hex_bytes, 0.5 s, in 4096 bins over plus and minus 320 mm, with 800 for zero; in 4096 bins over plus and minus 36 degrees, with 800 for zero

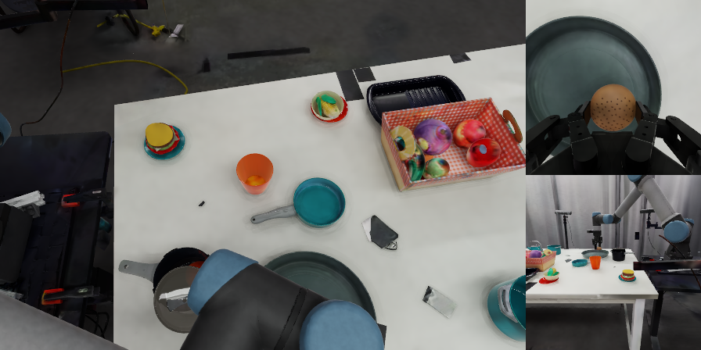R 73 632 0, 0 100 0, -27 0 -96, 57. Camera 708, 0 89 45, 100 0 0

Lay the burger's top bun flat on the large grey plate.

8057F581A800800800CD0
